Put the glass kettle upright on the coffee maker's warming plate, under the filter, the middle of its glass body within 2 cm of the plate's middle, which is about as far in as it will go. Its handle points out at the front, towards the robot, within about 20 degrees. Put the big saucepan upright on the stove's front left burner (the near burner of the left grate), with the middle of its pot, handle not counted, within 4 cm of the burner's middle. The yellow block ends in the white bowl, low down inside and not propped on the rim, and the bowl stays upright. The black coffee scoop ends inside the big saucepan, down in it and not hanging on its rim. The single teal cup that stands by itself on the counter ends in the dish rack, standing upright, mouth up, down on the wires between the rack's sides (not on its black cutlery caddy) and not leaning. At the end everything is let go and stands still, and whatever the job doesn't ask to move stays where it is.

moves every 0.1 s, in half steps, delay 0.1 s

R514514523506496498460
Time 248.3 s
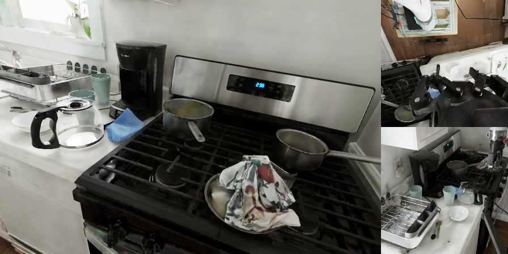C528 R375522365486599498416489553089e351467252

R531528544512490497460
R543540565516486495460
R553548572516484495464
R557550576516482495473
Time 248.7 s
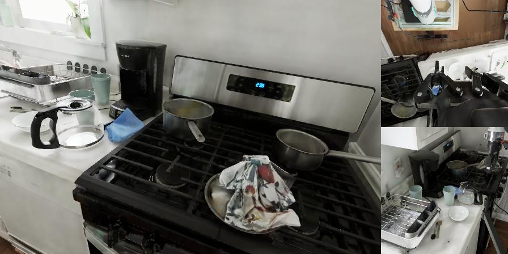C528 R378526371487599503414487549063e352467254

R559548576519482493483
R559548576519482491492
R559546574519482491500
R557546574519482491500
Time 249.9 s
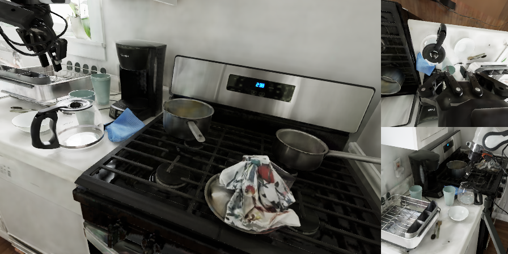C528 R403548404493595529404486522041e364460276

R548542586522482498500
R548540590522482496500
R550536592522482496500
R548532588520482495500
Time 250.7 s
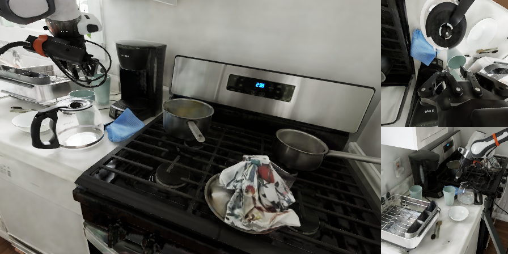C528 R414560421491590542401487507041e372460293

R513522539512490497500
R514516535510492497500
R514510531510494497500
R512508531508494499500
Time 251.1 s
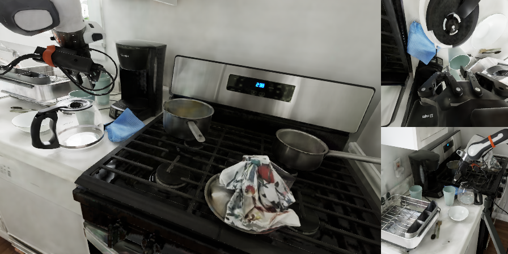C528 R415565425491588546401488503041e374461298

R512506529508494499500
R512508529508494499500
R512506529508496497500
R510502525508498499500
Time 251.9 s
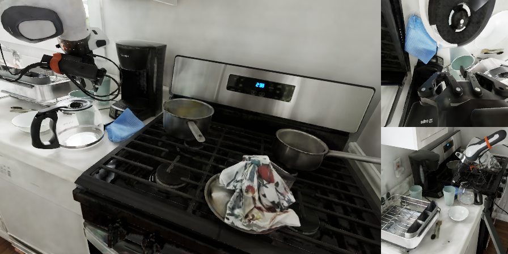C528 R416568427490587548401489499041e375462302

R507490517
R505494514
R503498510
R502500506
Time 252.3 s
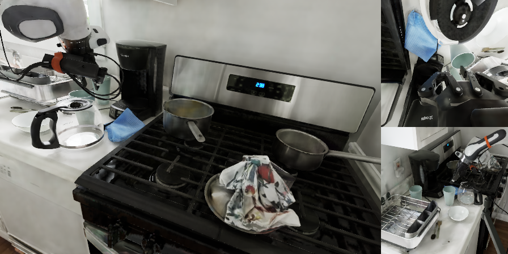C528 R416567429490586550401489499041e375462302

hold
hold
hold
hold
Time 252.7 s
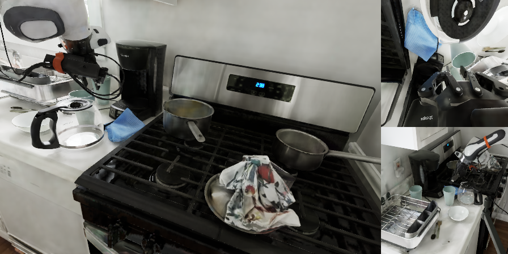C528 R416567430490586550401489499041e375462303

hold
R500524504
R499548512
R499564516
R497574518
R497560516
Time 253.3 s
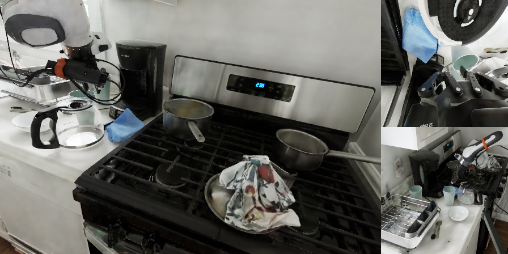C528 R416572430490586550401489499041e375463306

R497544516
R499522514
R497510512
R497502508500500500460
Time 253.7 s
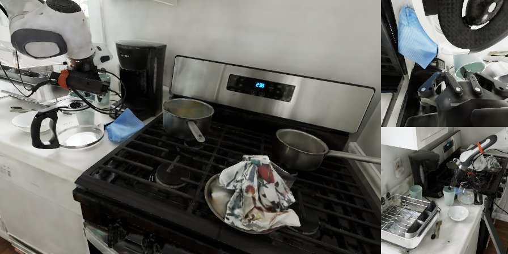C528 R416580432490586549401489499041e376465312

R496498506500500500460
R496498504500500500462
R496500504500500500472
R496500502500500500481
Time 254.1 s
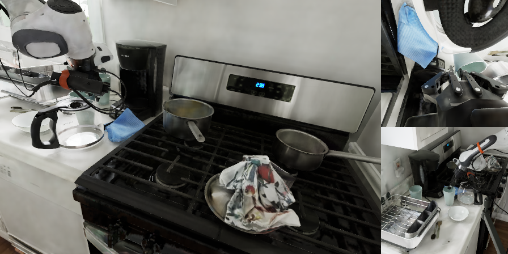C528 R416580432490586550401489499014e377465312

R498500502500500500491
hold
hold
hold
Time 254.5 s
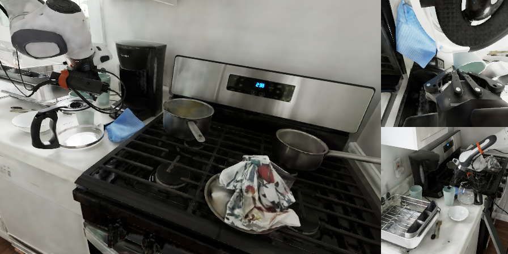C528 R416580433490586550401489498005e376465312

hold
hold
hold
hold
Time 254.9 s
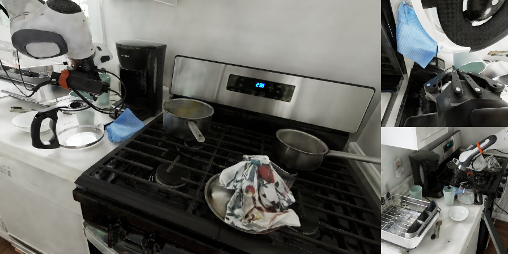C528 R416580433490586550401489499005e377465312

R500486500
R500474502
R496438504
R494406504
R488374501
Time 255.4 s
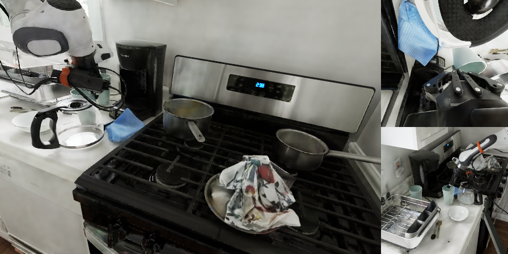C528 R417576434491586550400491499005e376465311

R482356495
R485390487
R489432479
R494474475496500504496
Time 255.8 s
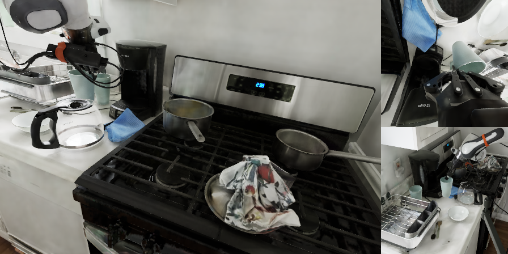C528 R415557437491585552400491499005e375463305

R496498478494500504496
R495504480494498504496
R495504480494498502496
R497502482
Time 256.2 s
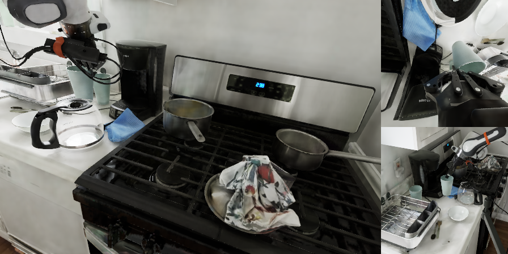C528 R415557436491585552401490499005e374462303

R495498488
R493496491
R492494493
R492496495
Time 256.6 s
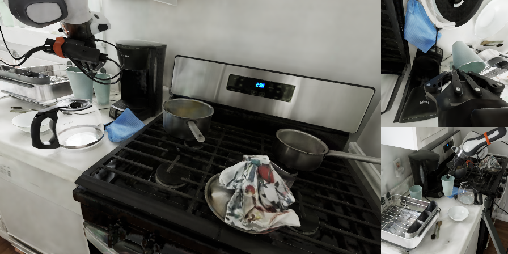C528 R415557435490586550401490499005e375462303

R496498496
hold
hold
hold
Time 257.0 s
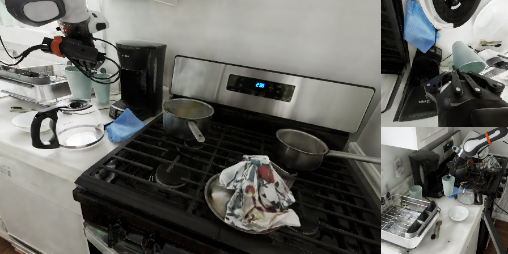C528 R415557434490586550401489498005e374462301

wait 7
R482486523504506500496
R465474542506512500496
R448460560510516499496
R454462555510514499496
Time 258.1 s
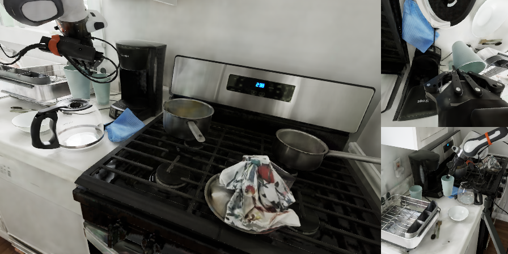C528 R412556436491586551401489501005e374462301

R452460557512514499496
R454460559512516499496
R449456565514520499496
R458464555510516499496
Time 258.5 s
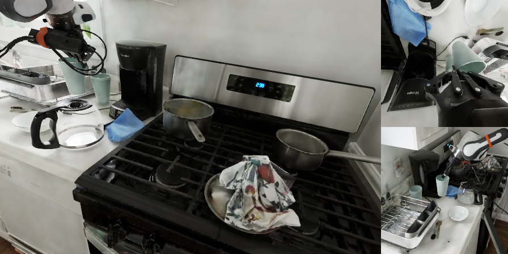C528 R403550444497583556401490509005e372462302

R450470557510514499496
R448474560510514499496
R439474568512516501496
R452482561510512501496
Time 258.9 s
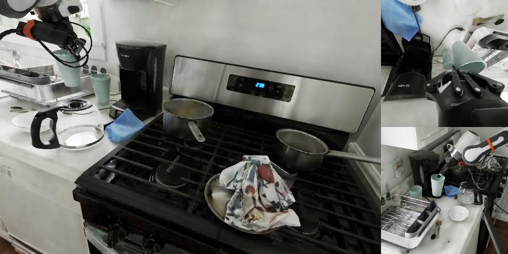C528 R396545449501581559401490514005e371462303

R445486562508508503496
R441490562504504500496
R431488569
R444492560
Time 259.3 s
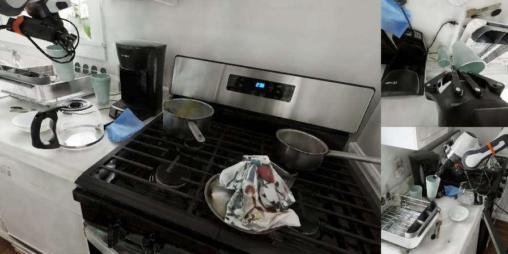C528 R385543456503579561402491517005e370462306

R440498560
R436502558
R425502561
R438504552
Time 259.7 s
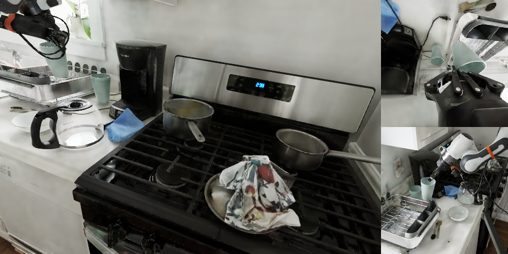C528 R375542462503578562402491517005e369464310

R434504553
R432504553
R424504557
R438504550
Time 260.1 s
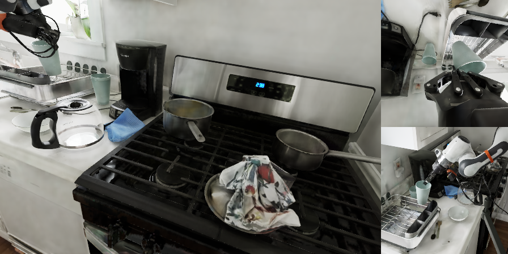C528 R366542466503578563402490517005e368465314

R440518552496502504496
R442530556492504503496
R437538562490504503496
R452552559486502503496
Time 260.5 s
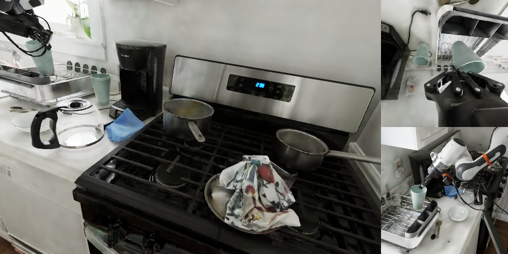C528 R356544471502579561402489517005e366467319

R472560552484502503496
R491560545484502503496
R499554538486502505496
R498544534488502505496
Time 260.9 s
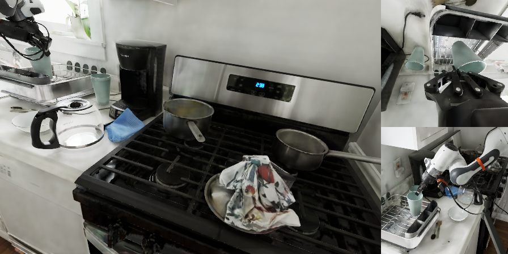C528 R351552476503583556402491518005e364471326

R498536528490502505496
R494528524489500507496
R495520520491500507496
R493518518493500508496
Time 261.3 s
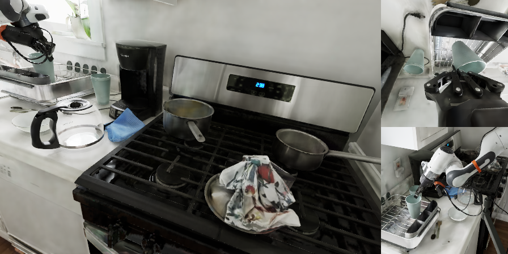C528 R352557478503585553402492520005e364474331

R493518516496498506496
R493522512496498506496
R493524512496498506496
R493518512498498506496
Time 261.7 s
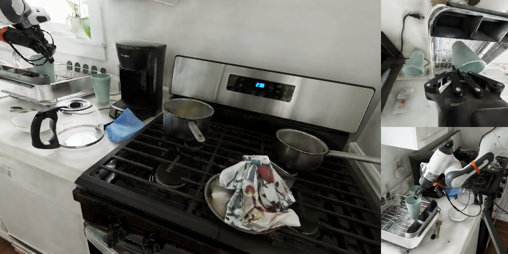C528 R352559478503586552402492520005e364475332

R493514514498498506496
R493508514500498506496
R493506514500498506496
R493504514500498506496
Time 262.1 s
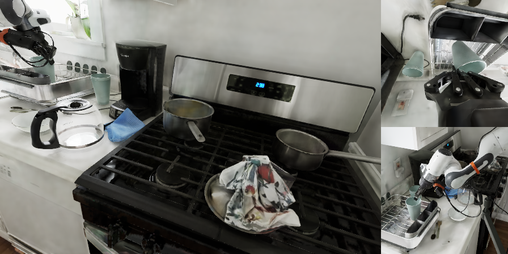C528 R352561478503586551402492520005e364475333

R493504514500498506496
R495504514
R497504512
R499502508
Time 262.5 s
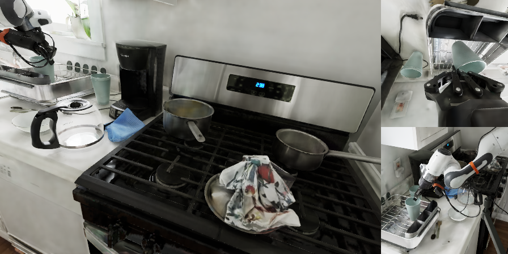C528 R351561479501586551403490520005e365476333

hold
hold
hold
R500498496
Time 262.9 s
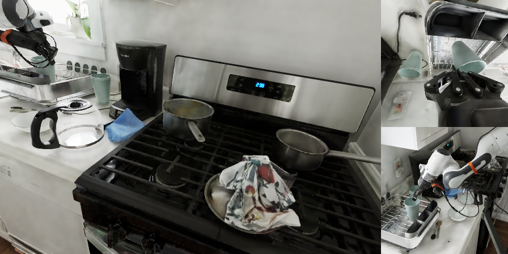C528 R351561480500586551402489519005e365477334

R500500496
R500500496
R500500496
R500500496
R500500496
R500500496
R498506494
R497512492
R495518490
R493522489
R493522491
R492522493
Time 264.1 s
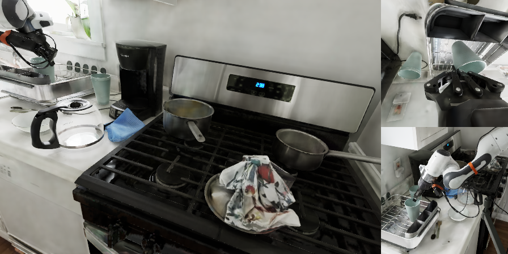C528 R351563479500587550402489519005e365477334

R494518496
R496514498
R498510500504502500531
R498506500504502500531
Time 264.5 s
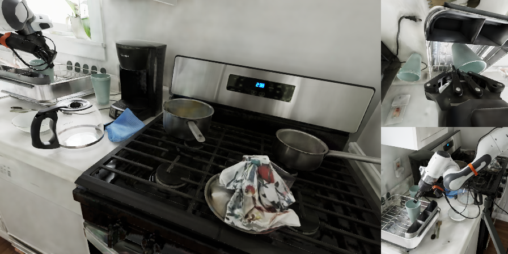C528 R350565479500587549402489519006e365477335

R498506500504502500529
R500506498502502500520
R500506498502502498511
hold
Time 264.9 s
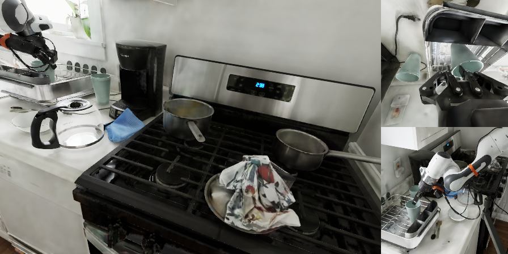C528 R350565479500586550402489519035e365477335

hold
R504500500
R504498500
R504498500
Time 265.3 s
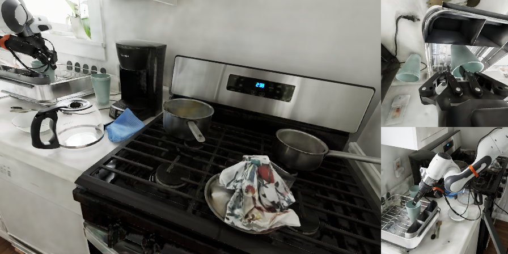C528 R350566479500586551402489519036e364477335

hold
hold
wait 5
R501462490
R500424478
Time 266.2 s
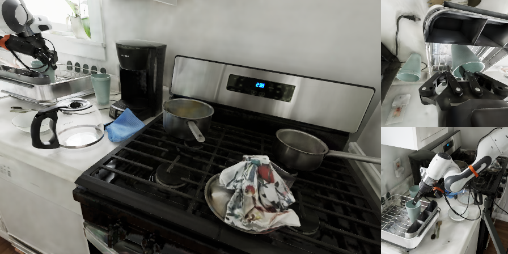C528 R350566479501586551402490519036e364477334

R511420453498504500525
R524430423494506500525
R531456410492508499523
R540484397490510499514
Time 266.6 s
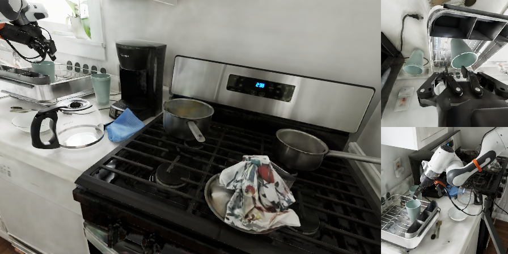C528 R351555476502585553403489520051e365473328

R546504391490512499505
R550514387490512499500
R539512409492510499500
R539510411494510500500
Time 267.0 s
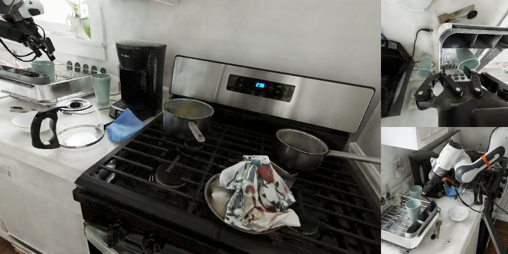C528 R357554464505586550404490526061e366467318

R539508409496510498500
R545508401498510498500
R536506420498508498500
R536504418498508500500
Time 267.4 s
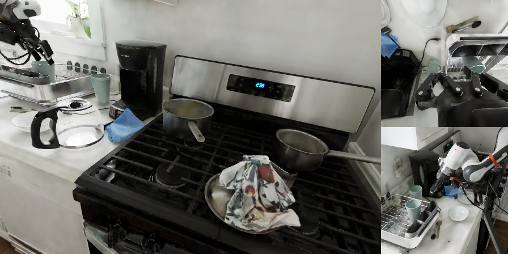C528 R363555453508587548405492531061e367464310

R538504415498508500500
R543506407498510498500
R536504424500508498500
R536504420500508498500
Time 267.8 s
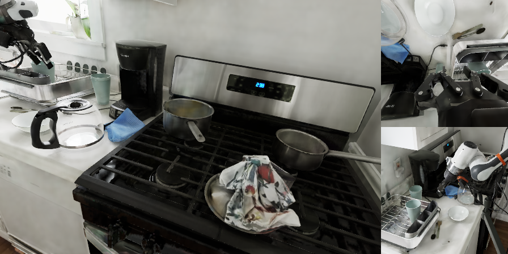C528 R368556442511588546407493536061e367461301

R538504417500510498500
R545506409498510498500
R535502426500508498500
R538502423500508498500
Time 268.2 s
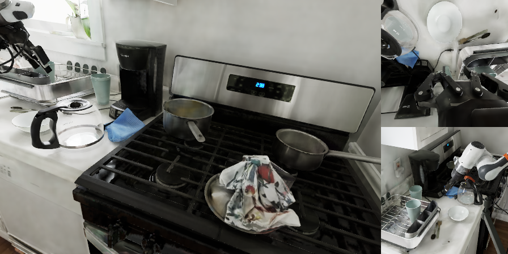C528 R374557431514588545409494540061e368460292

R540502419500510498500
R545504409498510498500
R535502426500508498500
R538502423500508498500
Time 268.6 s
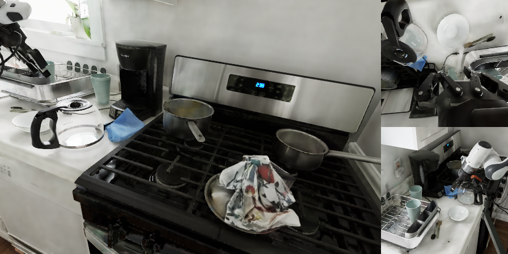C528 R379558421516588544411494545061e368460283

R540502419498510498500
R547504409498512496500
R537502426498508496500
R540502421498510496500
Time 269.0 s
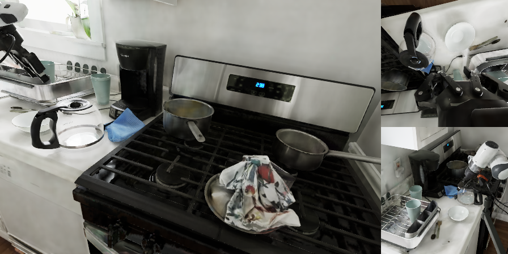C528 R384559411519588543413495549061e367460274

R542502415496510496500
R549504405496512496500
R540502423496510496500
R540500419496510496500
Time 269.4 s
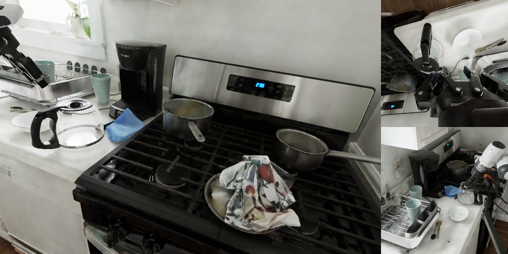C528 R390560400521588542416495554061e365462264

R542500415494510496500
R546502413494510496500
R542500421494508496500
R537510434494508496500
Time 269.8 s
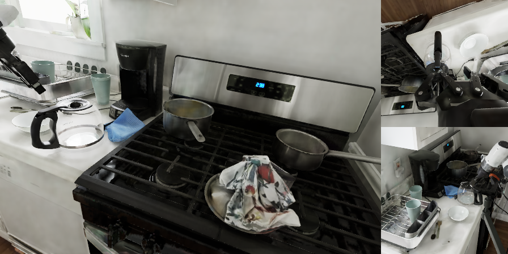C528 R395561391523589540418496558061e364465256

R532516448494506496500
R531522458494506496500
R529522466494504496500
R526518474496504496500
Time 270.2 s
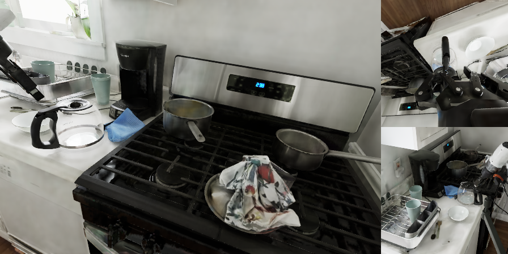C528 R398563384525589538420497561061e362467250

R524514480496504496500
R521512483
R521510485
R519510487500504496500
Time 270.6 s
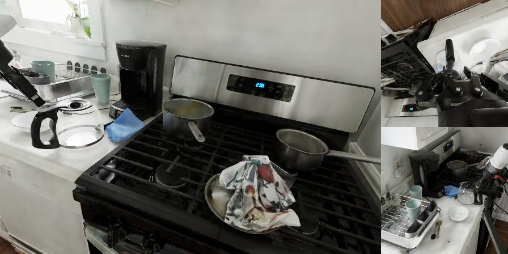C528 R400566381527590536421499562061e361467250

R517508489
R515504493e500500498
R512500495e502500498
R510498499
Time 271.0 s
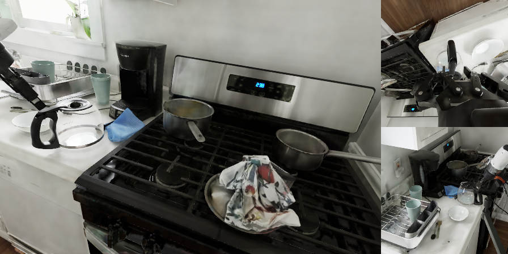C528 R402567380528589535422500563061e360467250

R504496500
hold
hold
hold
